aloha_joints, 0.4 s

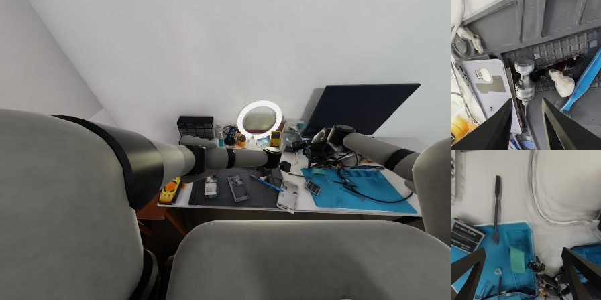R joints -28 58 -32 -94 -23 23 -76, 515 -362 85, 0 0 -100, 99 -16 -1, 89. L joints -46 -3 -80 -75 -22 53 -46, 491 -134 49, 29 -10 -95, -90 32 -30, 33. Torso joints 686. Base. Camera 66 60 617, 70 0 -71, 0 -100 -1
[-0.795, -0.060, -1.404, -1.309, -0.378, 0.931, -0.799, 0.37, -0.491, 1.011, -0.557, -1.639, -0.403, 0.397, -1.319, 0.99, 0.686, 0.000, 0.000, 0.000]

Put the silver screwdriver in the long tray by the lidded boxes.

[-0.743, -0.113, -1.384, -1.188, -0.411, 0.865, -0.785, 0.36, -0.491, 1.011, -0.557, -1.639, -0.403, 0.397, -1.319, 0.99, 0.686, 0.000, 0.000, 0.000]
